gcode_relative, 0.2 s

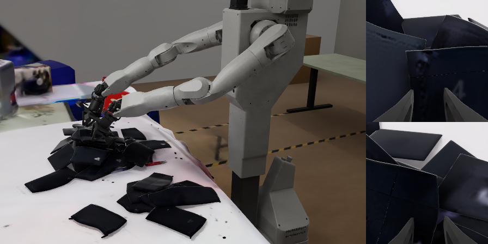R 828 -372 166, 53 24 -81, 33 -94 -6, 34. L 819 -154 169, 58 -29 -76, -9 -95 29, 34. Base. Camera 1031 1758 935, -32 -88 -34, -94 35 0

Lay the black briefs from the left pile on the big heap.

T1 G91 G1 X-8.2 Y6.7 Z8.3 A-0.1 B0.6 C0.4 S34.6
T2 G91 G1 X-4.9 Y-3.1 Z18.8 A-0.2 B0.0 C-0.1 S34.6
